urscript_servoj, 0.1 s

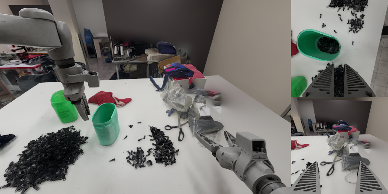R joints -142 5 8 -166 4 -25 8, 229 -255 213, 93 1 -36, 1 -100 -1, 119. L joints -57 69 124 -122 -23 62 -77, 306 303 254, 0 0 -100, -97 -23 0, 29. Base. Camera -105 27 628, 83 0 -55, -1 -100 -1
servoj([-2.4789, 0.0841, 0.1450, -2.8960, 0.0761, -0.4354, 0.1352]) # right
rq_move(2) # right
servoj([-1.0012, 1.1958, 2.1644, -2.1377, -0.3993, 1.0836, -1.3463]) # left
rq_move(193) # left
set_base([0.000, 0.000, 0.0000])

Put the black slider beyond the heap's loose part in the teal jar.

rq_move(191) # left
set_base([0.009, -0.003, -0.0027])
